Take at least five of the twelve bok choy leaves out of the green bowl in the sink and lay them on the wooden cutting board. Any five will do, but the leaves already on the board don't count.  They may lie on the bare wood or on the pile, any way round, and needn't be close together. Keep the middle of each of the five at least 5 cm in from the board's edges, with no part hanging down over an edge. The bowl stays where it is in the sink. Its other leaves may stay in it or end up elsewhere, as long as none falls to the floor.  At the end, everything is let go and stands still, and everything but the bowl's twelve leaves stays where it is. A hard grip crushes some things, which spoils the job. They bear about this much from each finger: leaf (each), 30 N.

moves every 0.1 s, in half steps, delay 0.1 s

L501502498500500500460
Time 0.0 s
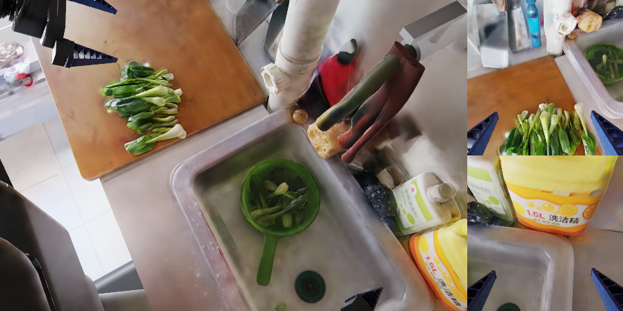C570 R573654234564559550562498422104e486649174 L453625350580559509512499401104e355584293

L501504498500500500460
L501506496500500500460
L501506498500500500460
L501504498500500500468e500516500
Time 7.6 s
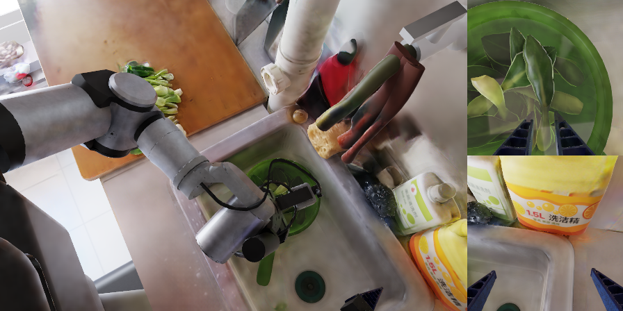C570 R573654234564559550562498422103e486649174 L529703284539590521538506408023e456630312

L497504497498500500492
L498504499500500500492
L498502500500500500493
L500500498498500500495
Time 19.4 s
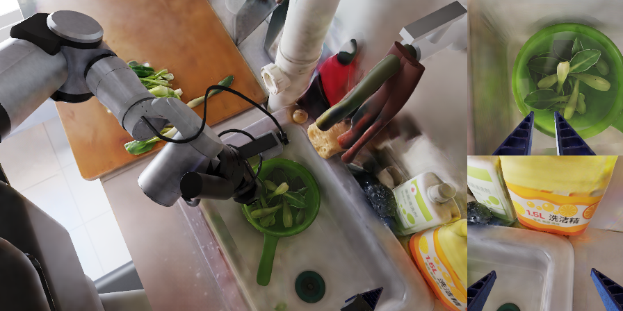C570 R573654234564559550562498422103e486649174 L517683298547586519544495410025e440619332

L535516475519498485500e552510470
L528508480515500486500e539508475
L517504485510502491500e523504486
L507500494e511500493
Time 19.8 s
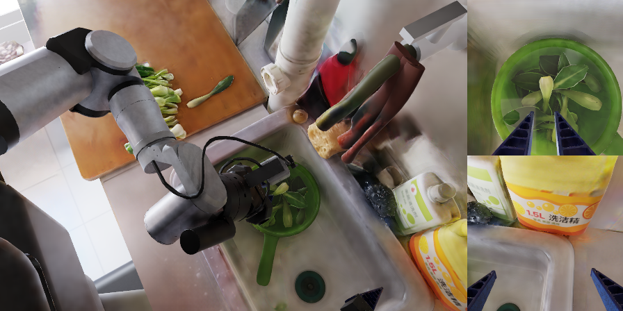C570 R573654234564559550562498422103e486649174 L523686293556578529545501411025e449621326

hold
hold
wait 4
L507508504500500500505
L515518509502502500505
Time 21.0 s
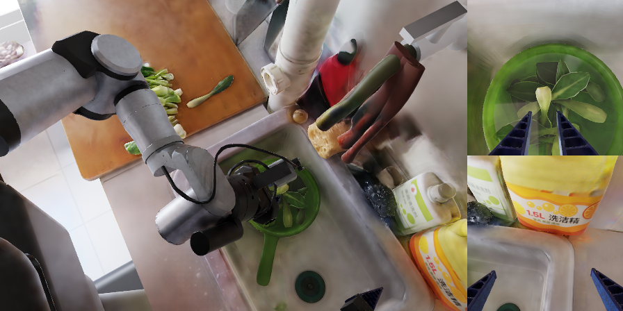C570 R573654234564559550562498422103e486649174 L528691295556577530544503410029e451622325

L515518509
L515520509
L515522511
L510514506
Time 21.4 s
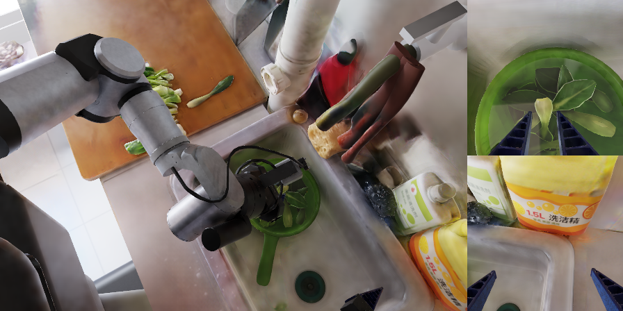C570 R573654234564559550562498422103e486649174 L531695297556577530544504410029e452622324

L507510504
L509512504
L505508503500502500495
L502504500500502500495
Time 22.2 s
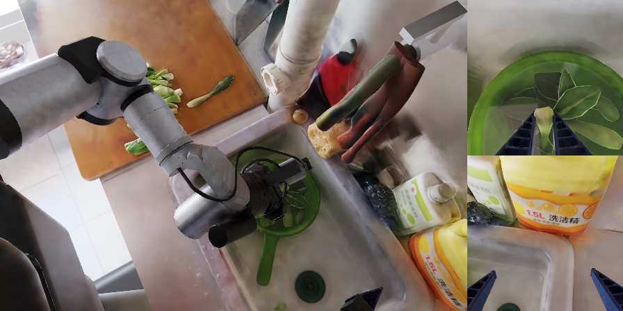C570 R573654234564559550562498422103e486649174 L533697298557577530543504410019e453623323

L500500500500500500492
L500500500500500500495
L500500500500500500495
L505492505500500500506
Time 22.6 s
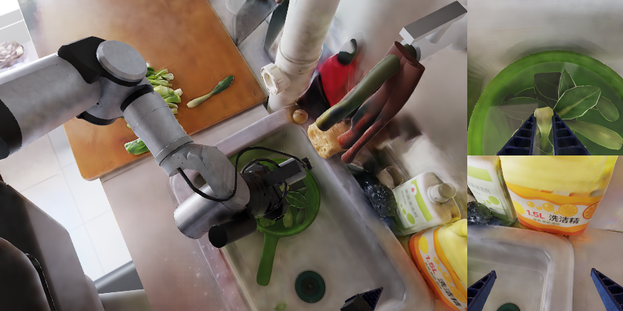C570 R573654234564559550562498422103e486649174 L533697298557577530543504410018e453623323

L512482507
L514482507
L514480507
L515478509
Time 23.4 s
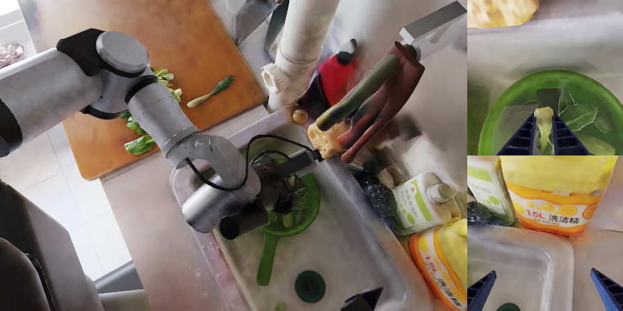C570 R573654234564559550562498422103e486649174 L537690300556577530543504410018e455619324

L498474499
L493474496
L490472492
L490474492
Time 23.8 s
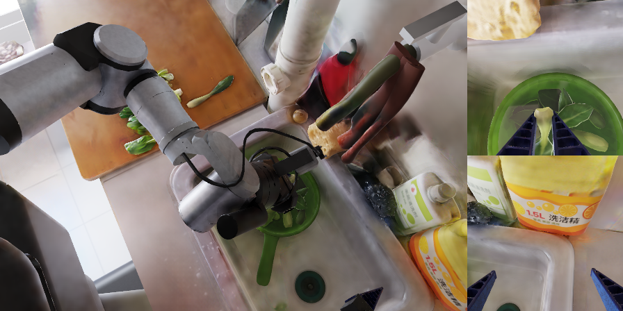C570 R573654234564559550562498422103e486649174 L536685299556577530543504410018e455617326

L490474492
L488474493
L490476494
L495486497
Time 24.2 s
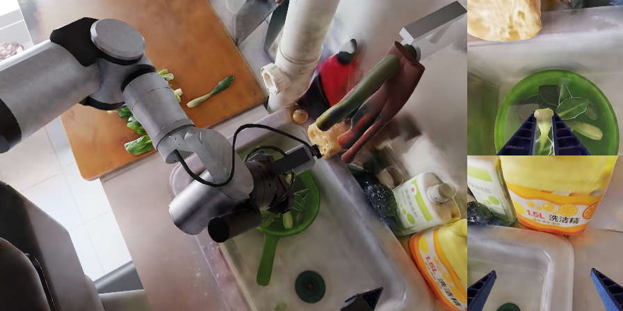C570 R573654234564559550562498422103e486649174 L533680298556577530543504410018e455616327

L500494500
hold
hold
L497498503499500502500e497498503
L484496510493498506500e482498511
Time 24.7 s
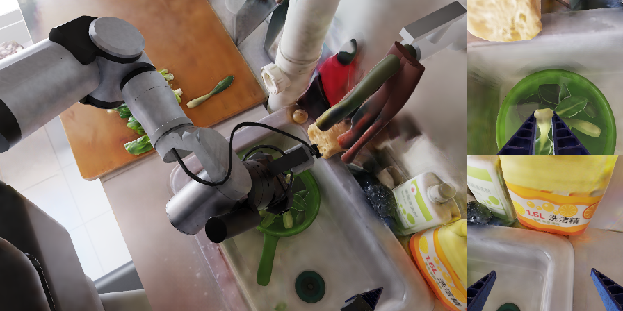C570 R573654234564559550562498422103e486649174 L533679298556577530543504410018e454615328

L466490521488498511500e462498522
L449484528483500515500e444496531
L442472531481502513500e431492536
L436462533483506513500e423486536
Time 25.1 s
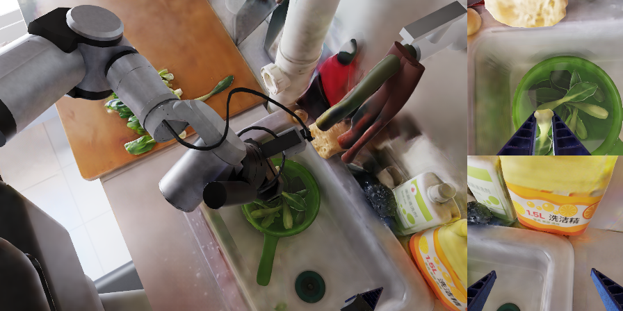C570 R573654234564559550562498422103e486649174 L525676302549584522542499409018e446614332

L432450532484510510500e418478534
L431444528487512507500e417472532
L434442523491516504500e422466526
L438444514495518503500e429466520
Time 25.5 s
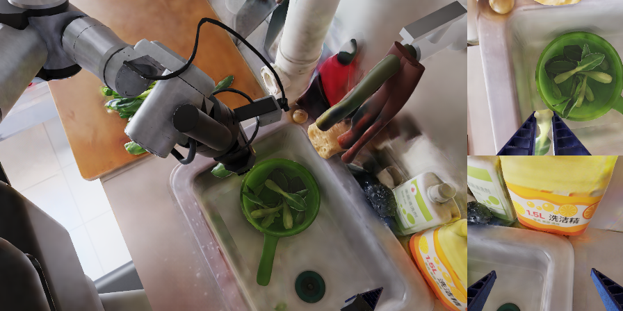C570 R573654234564559550562498422103e486649174 L510666308543590509535492407018e430609339

L445452510499518502500e441468513
L458464505500516502500e457474509
L474480505500508502500e474484505
L490492501e490494502
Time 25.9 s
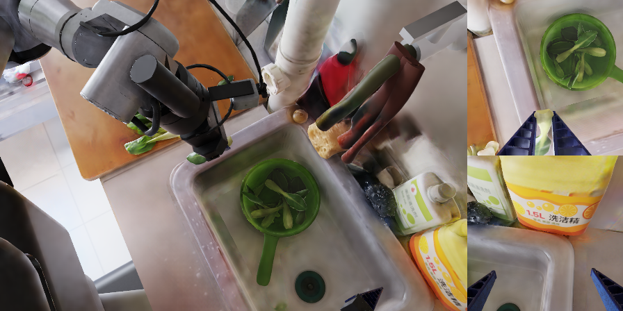C570 R573654234564559550562498422103e486649174 L500657310542591502523492403018e419603342

hold
hold
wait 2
L502508522500494500500e488498501
L504524580500478500500e465490501
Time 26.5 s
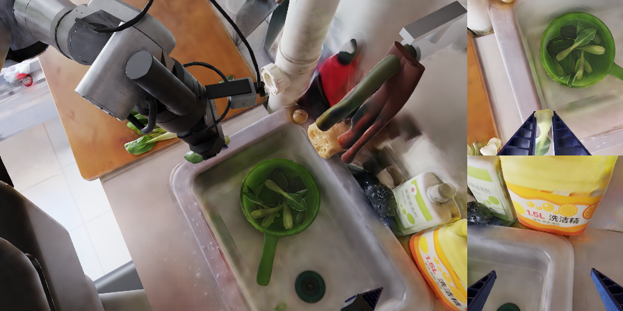C570 R573654234564559550562498422103e486649174 L500656310542591502523492403018e417602342

L499540657500460500500e442480498
L477548717506450499500e431470497
L448544740514450498500e433464495
L431532714517460502500e449466495
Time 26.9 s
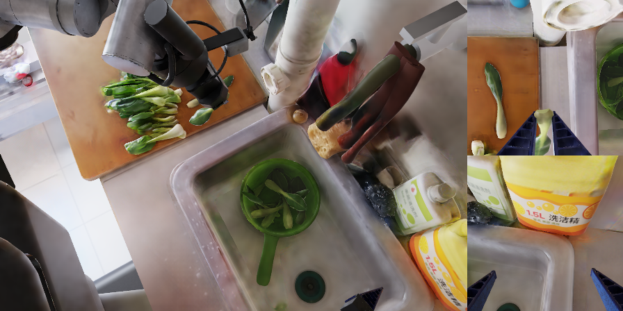C570 R573654234564559550562498422103e486649174 L498664344541590516549493413018e407597342

L444516643513474503500e470476497
L474504558504488501500e489490499
L493502512
hold
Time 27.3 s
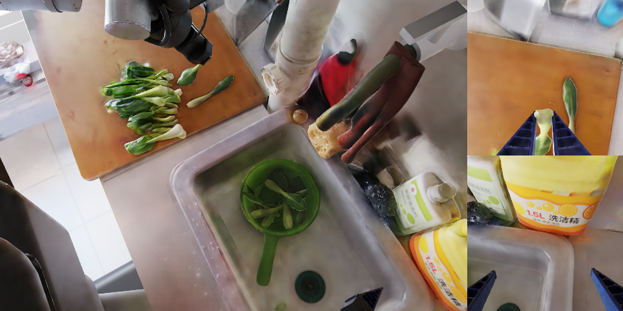C570 R573654234564559550562498422103e486649174 L489667368537588529562500421018e401593341

hold
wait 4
L500512500
L500524500
L500524498
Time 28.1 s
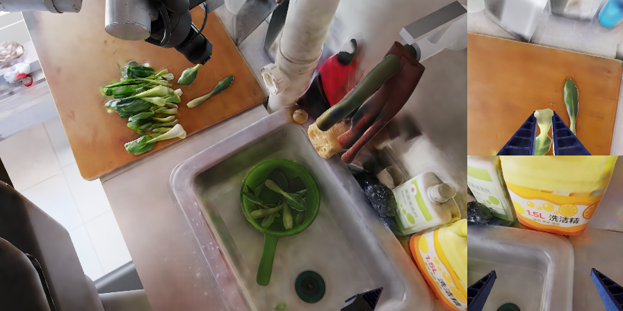C570 R573654234564559550562498422103e486649174 L489668369537588529562500421018e401594341

L502524500
L504526499
L503522497
L506518500
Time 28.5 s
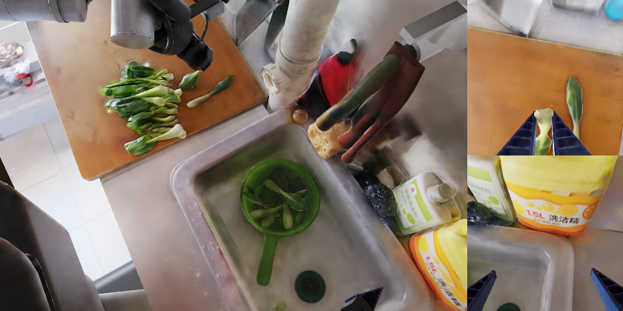C570 R573654234564559550562498422103e486649174 L489673369537588529562500422018e402597340

L507520502
L507520504
L509520504
L509520504
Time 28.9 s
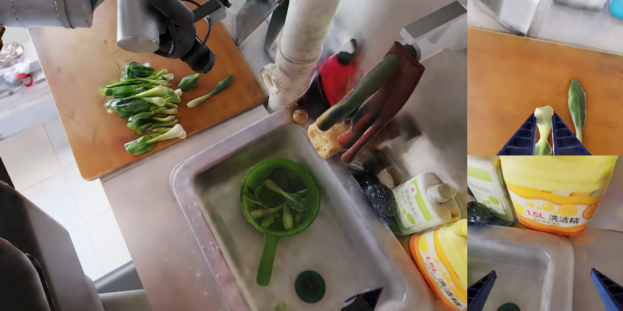C570 R573654234564559550562498422103e486649174 L490677370537588529562500421018e403600340

L509520504
L509520504
L509520504
L506512500
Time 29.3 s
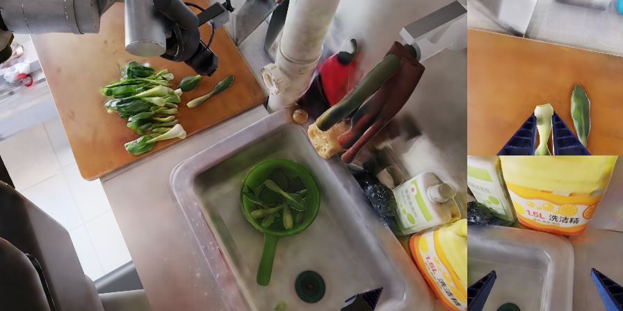C570 R573654234564559550562498422103e486649174 L492681371537588529562500422018e405604340

L506510500
L507514502
L506512500
L504504499500500500514
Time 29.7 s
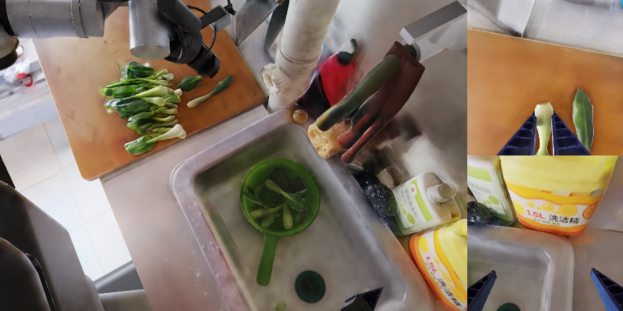C570 R573654234564559550562498422103e486649174 L492684372537588529562500422018e406605339

L504500499500502500512
L504500499500502500507
hold
hold
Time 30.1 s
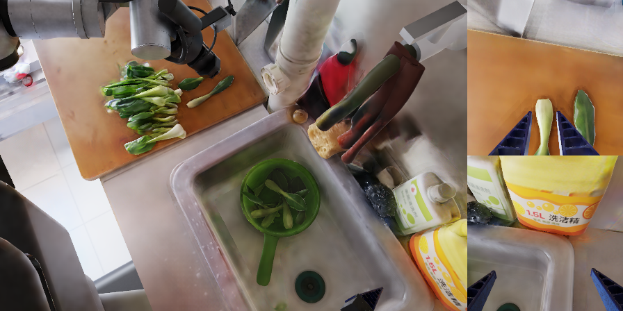C570 R573654234564559550562498422103e486649174 L493684372537588529561500421029e406606339

hold
L501488498
L500476498
L500472502
L500474502
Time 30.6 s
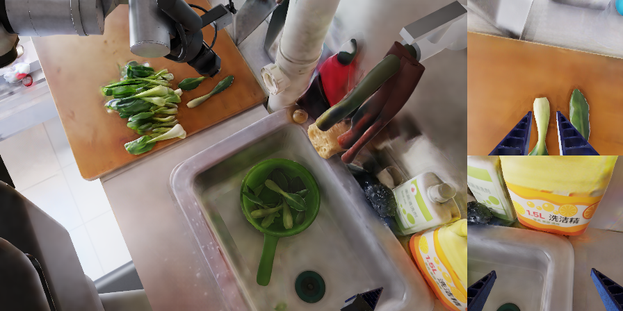C570 R573654234564559550562498422103e486649174 L493682371537589528561500421029e406604340

L500472502
L501474504
L500486502
L500496500
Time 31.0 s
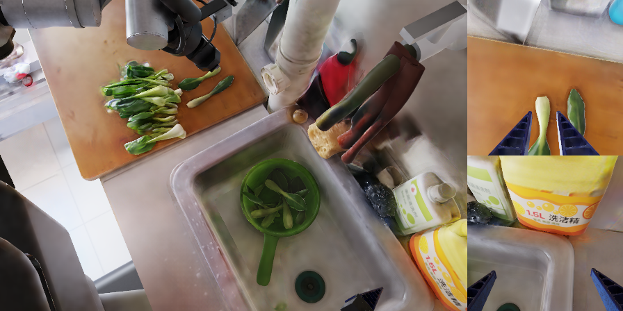C570 R573654234564559550562498422103e486649174 L493677371537589528561500421029e406602340

hold
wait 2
L506496484498502499500e500500500
L527488435493510496500e504502501
L546476375486522495500e511504501
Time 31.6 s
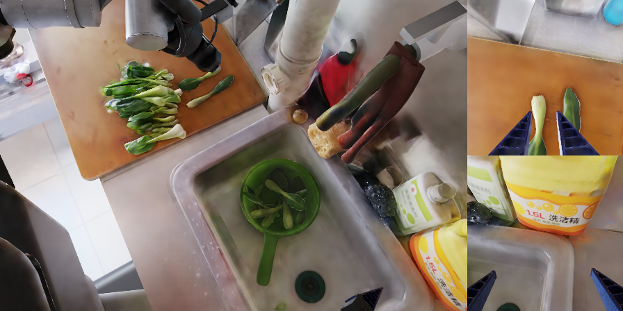C570 R573654234564559550562498422103e486649174 L494676368538589526560498420029e406602340

L554464325482534492500e517506502
L544456301480540493500e517506502
L518454299482540494500e519506501
L499456321484538496500e517506502
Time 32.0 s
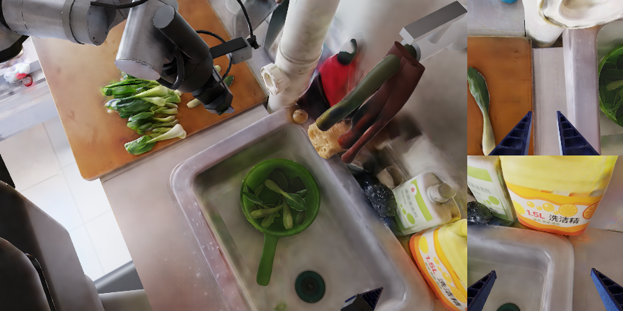C570 R573654234564559550562498422103e486649174 L503669332545589505540485410029e409603341

L486464357489532499500e517504502
L488476414496520499500e513502501
L495490464498508499500e506502500
L498498492
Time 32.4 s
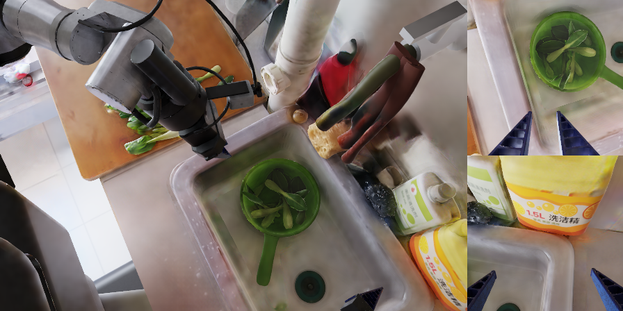C570 R573654234564559550562498422103e486649174 L501663308546588491522479405029e411603341

hold
hold
hold
L503504497500502500500e504502501
L508508492498508500500e513504501
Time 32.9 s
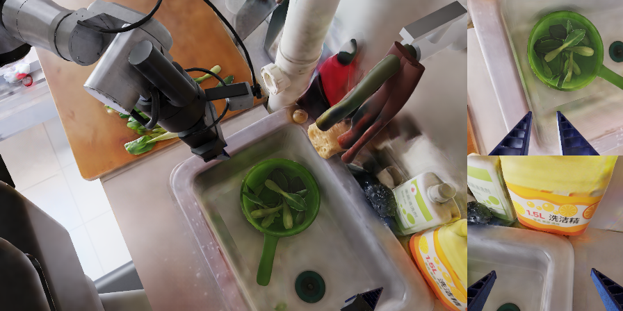C570 R573654234564559550562498422103e486649174 L501663307546588490522478405029e412603341

L517514487498516500500e521508501
L527520483498522500500e531510500
L533526477500526500500e541510500
L539530475500532498500e548508500
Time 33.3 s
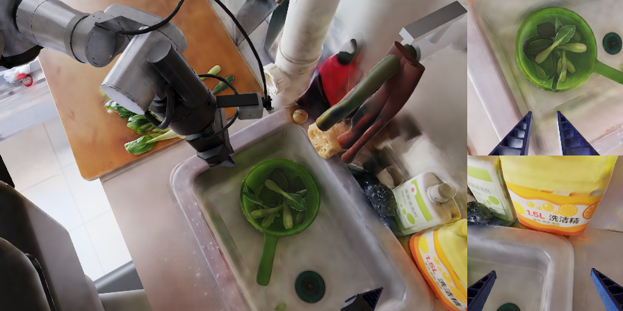C570 R573654234564559550562498422103e486649174 L504666304544588483509477403029e416605341

L542534471500536498500e551506499
L545538476503536497500e557504498
L545538476505540497500e561500497
L543540481507540496500e563496494
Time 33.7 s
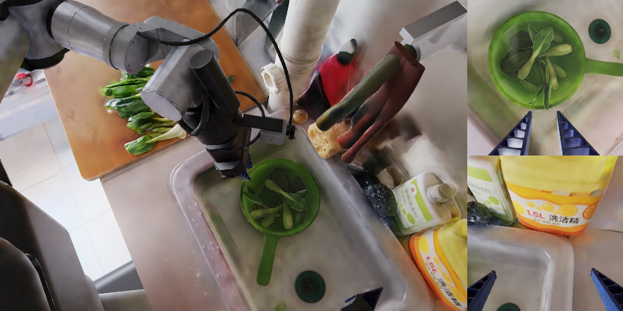C570 R573654234564559550562498422103e486649174 L513673298540588473481478404029e427606341

L545538489511540493500e560494493
L542538495513538493500e560490491
L541534500513534495500e557488489
L537530507515530494500e553486488
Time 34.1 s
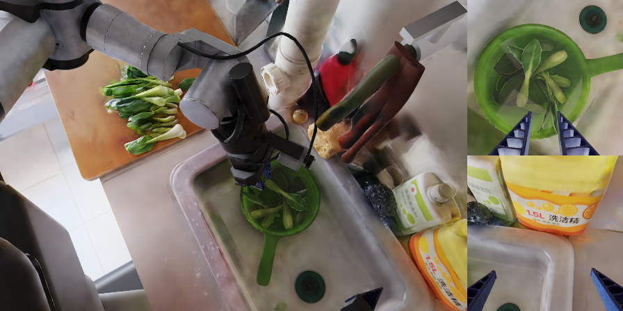C570 R573654234564559550562498422103e486649174 L522681295535588468453487413029e439605339

L534524512515526494500e545486490
L528520513513522495500e537488491
L523512511509516496500e527490493
L513506509506510499500e517492496
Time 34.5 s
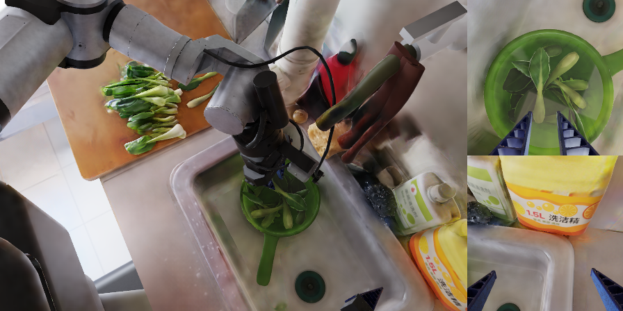C570 R573654234564559550562498422103e486649174 L528686297533590470437497422029e447602338

L505502505e508496498
hold
hold
hold
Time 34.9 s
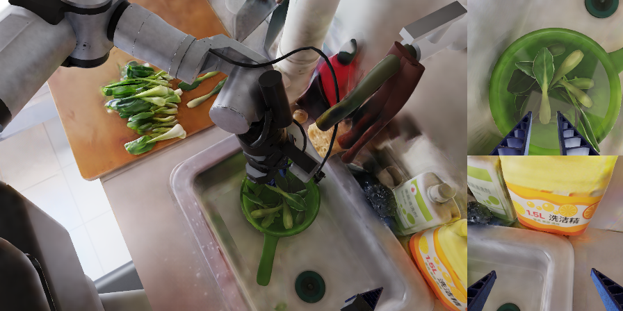C570 R573654234564559550562498422103e486649174 L529687298532590471435499424029e449602337

hold
L507510494
L510522491
L505518495
L503518497
L507526494
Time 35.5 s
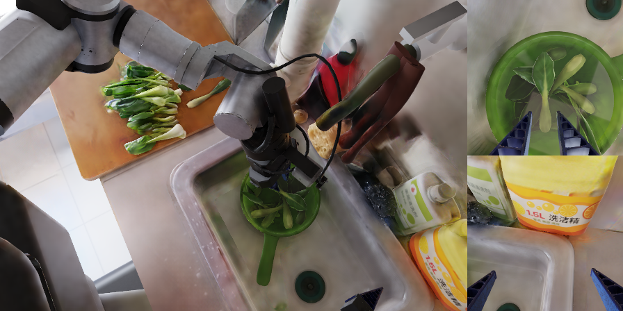C570 R573654234564559550562498422103e486649174 L531689297533590471435499424029e451603336

L506530490
L503520495
L503520497
L505526497
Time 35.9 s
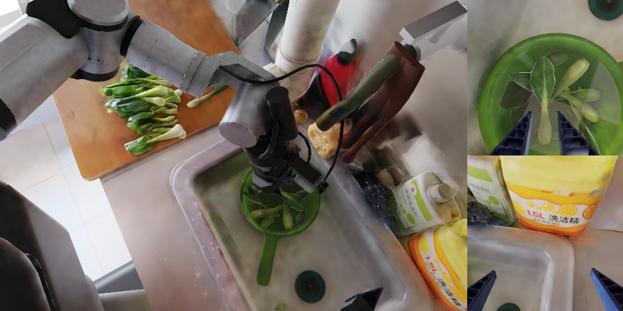C570 R573654234564559550562498422103e486649174 L532694295533590471435499424029e453606333

L504530493
L505526495
L503522495
L503518497
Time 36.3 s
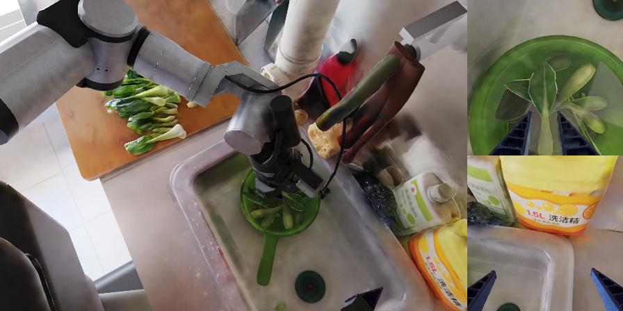C570 R573654234564559550562498422103e486649174 L534698293533590470435499424029e455609331

L503518495
L500512498500500500495
L496506501500500500495
L496504501500500500492
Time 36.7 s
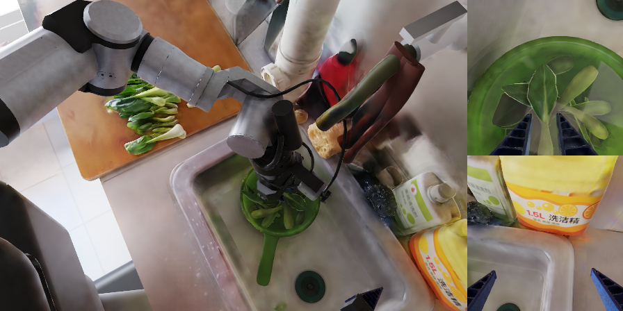C570 R573654234564559550562498422103e486649174 L535701293533590471435499424027e456610330

L498504500500500500492
L499504502500500502492
L497502503500500502492
L499502504502500500492
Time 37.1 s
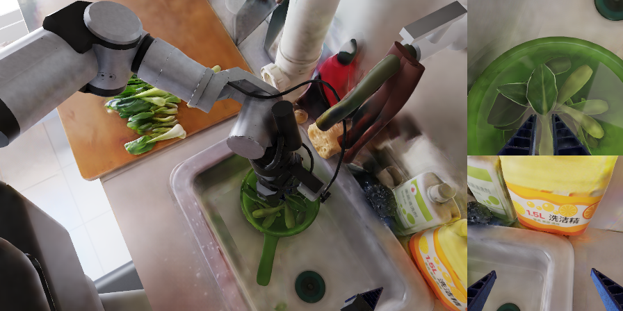C570 R573654234564559550562498422103e486649174 L535701292532590470435498424018e456610330

L499502504502500500493
L499500502500498500495
L499500502500498500495
L497490503500500500506
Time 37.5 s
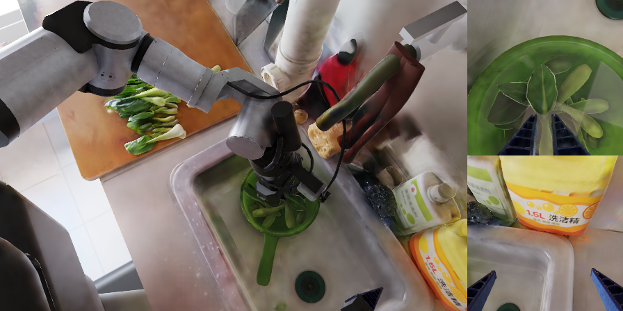C570 R573654234564559550562498422103e486649174 L535701293533590471435499424017e456610330

L495478503
L498478500
L503474495
L501470498
